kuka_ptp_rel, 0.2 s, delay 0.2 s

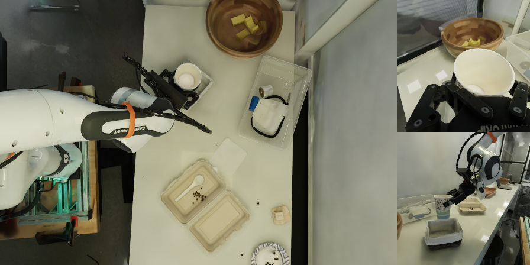R joints -6 3 26 -144 131 145 31, 511 256 214, 56 68 -48, 73 -67 -9, 83. Camera 528 -14 1133, 1 8 -100, 100 -6 0

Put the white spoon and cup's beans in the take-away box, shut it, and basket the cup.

PTP_REL {A1 0.40, A2 0.45, A3 0.12, A4 0.51, A5 0.80, A6 0.55, A7 -1.17}
GRIP(82.3)
